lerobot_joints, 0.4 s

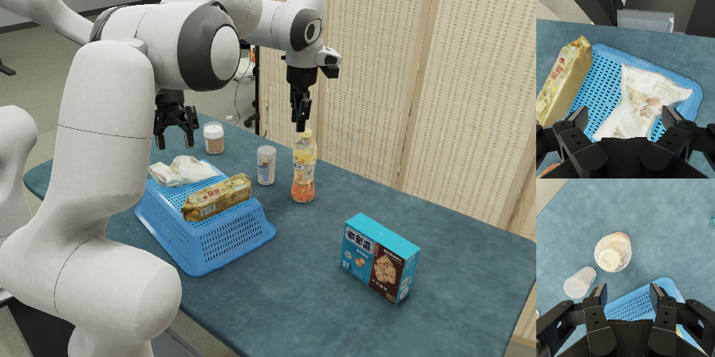R joints 23 28 -7 -83 5 110 6, 657 -37 262, -3 2 -100, -59 -81 0, 50. L joints 103 31 -108 -141 7 120 102, 399 152 216, -24 -36 -90, -34 90 -27, 85. Camera -112 -692 754, 59 59 -55, 70 -71 0
{"right_j1.pos": 23.3, "right_j2.pos": 28.0, "right_j3.pos": -7.3, "right_j4.pos": -83.1, "right_j5.pos": 5.3, "right_j6.pos": 109.6, "right_j7.pos": 6.0, "right_grip.pos": 59, "left_j1.pos": 102.6, "left_j2.pos": 31.0, "left_j3.pos": -107.6, "left_j4.pos": -141.0, "left_j5.pos": 7.1, "left_j6.pos": 119.8, "left_j7.pos": 102.3, "left_grip.pos": 100}

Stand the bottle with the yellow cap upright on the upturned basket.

{"right_j1.pos": 22.9, "right_j2.pos": 31.9, "right_j3.pos": -7.9, "right_j4.pos": -76.0, "right_j5.pos": 5.0, "right_j6.pos": 107.0, "right_j7.pos": 8.4, "right_grip.pos": 59, "left_j1.pos": 102.0, "left_j2.pos": 32.0, "left_j3.pos": -105.7, "left_j4.pos": -140.3, "left_j5.pos": 4.7, "left_j6.pos": 118.8, "left_j7.pos": 101.7, "left_grip.pos": 100}
